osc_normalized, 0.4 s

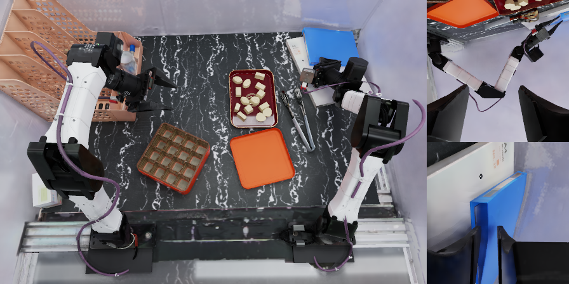R 609 -382 39, 83 41 -39, 44 -2 90, 19. L 360 142 232, 1 -67 -74, 97 -17 17, 61. Camera -10 23 894, 34 0 -94, -1 -100 -1

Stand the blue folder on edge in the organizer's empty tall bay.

[-0.001, 0.004, -0.005, 0.000, 0.000, 0.000, 1.00, 0.000, 0.000, 0.000, 0.000, 0.000, 0.000, -0.31]
